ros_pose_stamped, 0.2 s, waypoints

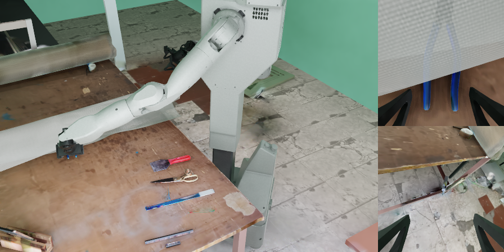R 447 -244 137, 80 1 -60, 31 -86 40, 89. L 644 604 25, 30 -53 -80, -87 -50 1, 78. Base. Camera -366 2001 1297, 23 -79 -56, -96 -28 0
right_pose: {position: {x: 0.4473, y: -0.2435, z: 0.1370}, orientation: {x: 0.863, y: 0.237, z: 0.432, w: 0.113}}
right_gripper: {position: 0.0892}
left_pose: {position: {x: 0.6438, y: 0.6039, z: 0.0252}, orientation: {x: 0.821, y: -0.473, z: 0.275, w: 0.163}}
left_gripper: {position: 0.0777}
base: {forward: 0.0000, left: 0.0000, turn_left: 0.000}

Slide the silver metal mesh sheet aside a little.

right_pose: {position: {x: 0.4472, y: -0.2436, z: 0.1370}, orientation: {x: 0.863, y: 0.236, z: 0.431, w: 0.112}}
left_pose: {position: {x: 0.6599, y: 0.5819, z: 0.0216}, orientation: {x: 0.816, y: -0.478, z: 0.284, w: 0.161}}
left_gripper: {position: 0.0791}
base: {forward: 0.0000, left: 0.0000, turn_left: -0.001}
